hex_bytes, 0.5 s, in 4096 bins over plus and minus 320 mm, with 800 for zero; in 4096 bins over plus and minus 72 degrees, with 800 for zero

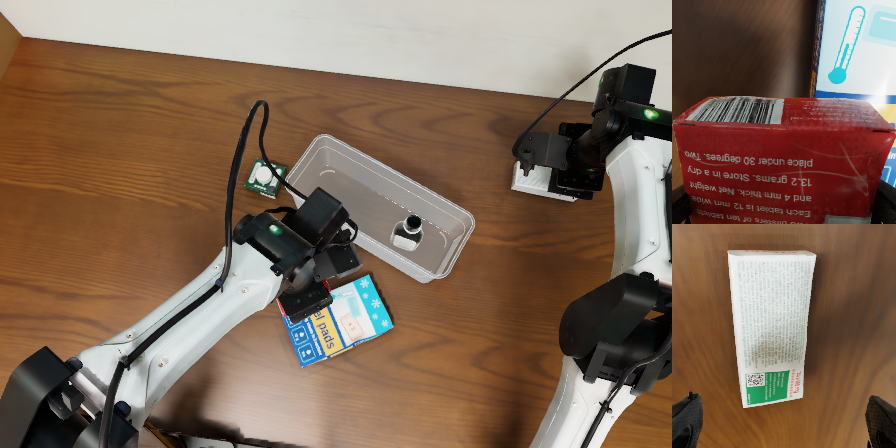R 405 685 344, 17 95 26, 20 -29 94, 74. L -53 692 136, 5 100 3, 43 1 -90, 60. Camera 777, 1 94 33, 100 -1 0

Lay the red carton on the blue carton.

8008008008008008002B67F98037FC7FD80A802651
